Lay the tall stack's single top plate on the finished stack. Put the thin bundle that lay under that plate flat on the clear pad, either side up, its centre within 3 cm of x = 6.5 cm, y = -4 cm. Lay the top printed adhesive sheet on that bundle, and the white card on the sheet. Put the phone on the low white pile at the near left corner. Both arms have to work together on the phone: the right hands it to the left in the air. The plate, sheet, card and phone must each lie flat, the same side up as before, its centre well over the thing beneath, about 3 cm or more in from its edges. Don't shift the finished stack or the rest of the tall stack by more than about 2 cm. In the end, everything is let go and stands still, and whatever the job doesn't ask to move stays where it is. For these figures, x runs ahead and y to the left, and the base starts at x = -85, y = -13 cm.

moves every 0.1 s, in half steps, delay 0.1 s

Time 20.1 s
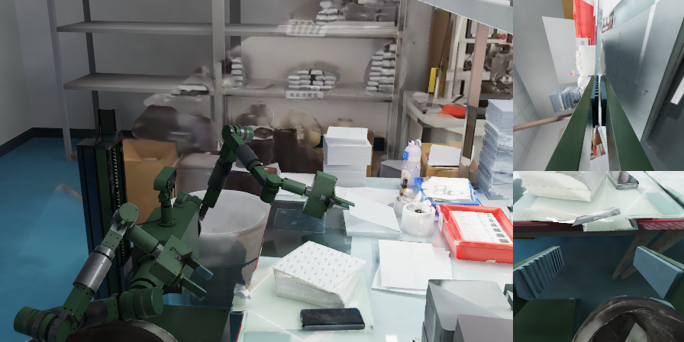C520 R463712592579560490487501401086e378702528 L582700702595530491470595503003e473656778 E500504

L500508500
L500506500
L500506498
L500504498
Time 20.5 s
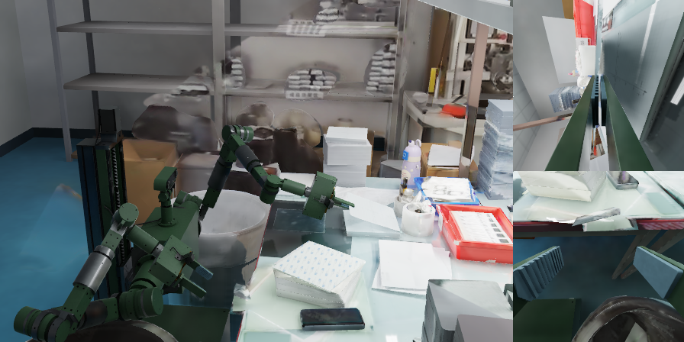C520 R463712592579560490487501401086e378702528 L582701702595530491470595503003e473656778 E500504

L500504500
L500506500
L500506498
L500504498
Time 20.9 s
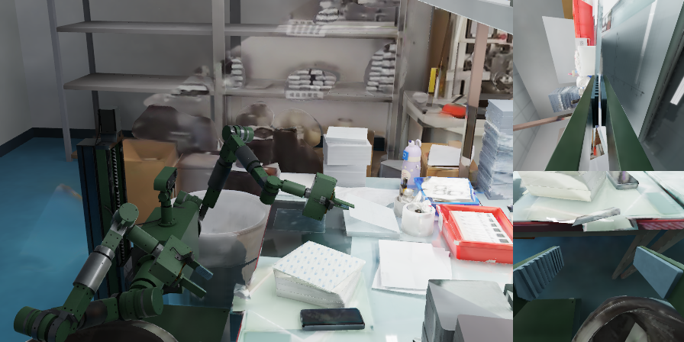C520 R463712592579560490487501401086e378702528 L582702701595530491470595503003e474656778 E500504

L500506498
L500506498
L500506498
L500504500
